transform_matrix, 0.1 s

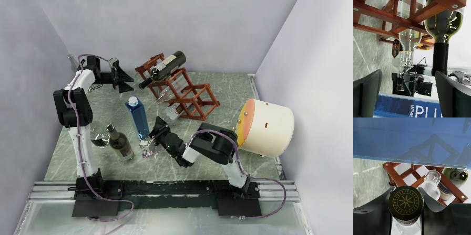R 312 59 94, 77 63 -10, 6 9 99, 27. L 485 196 175, 19 -97 -17, -8 -18 98, 74. Camera -126 -3 854, 52 -4 -85, -1 -100 4
right matrix: -0.637 0.061 0.769 0.312 0.771 0.087 0.631 0.059 -0.028 0.994 -0.102 0.094; gripper: 0.027
left matrix: 0.978 -0.079 0.193 0.485 0.176 -0.184 -0.967 0.196 0.112 0.980 -0.166 0.175; gripper: 0.074

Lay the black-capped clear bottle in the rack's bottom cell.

right matrix: -0.632 0.070 0.772 0.320 0.775 0.095 0.625 0.057 -0.029 0.993 -0.115 0.086; gripper: 0.000
left matrix: 0.978 -0.079 0.193 0.485 0.176 -0.184 -0.967 0.196 0.112 0.980 -0.166 0.174
